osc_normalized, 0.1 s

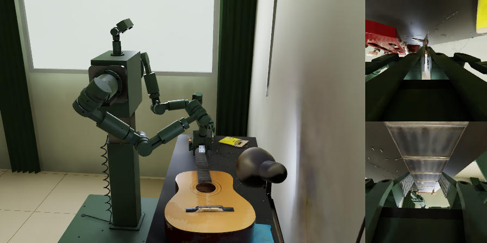R 430 -50 85, -9 64 -77, -99 -14 0, 51. L 488 231 71, 32 -92 -21, 94 33 -1, 4. Camera 522 -1773 891, -10 93 -34, 99 11 0

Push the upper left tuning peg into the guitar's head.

[0.000, 0.000, 0.000, 0.000, 0.000, 0.000, -0.04, -0.037, -0.038, -0.005, -0.018, 0.028, 0.004, 1.00]
